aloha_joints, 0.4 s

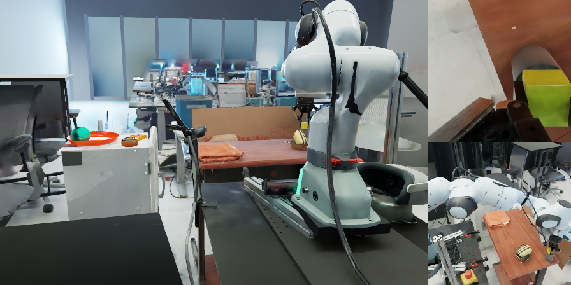R joints -23 57 9 -63 -10 120 2, 741 -224 81, 1 0 -100, 26 96 1, 29. Camera -751 383 374, 97 -11 -24, -11 -99 0
[-0.396, 0.987, 0.163, -1.105, -0.167, 2.097, 0.040, 0.33]

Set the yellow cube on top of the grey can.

[-0.390, 0.990, 0.160, -1.096, -0.173, 2.084, 0.046, 0.65]
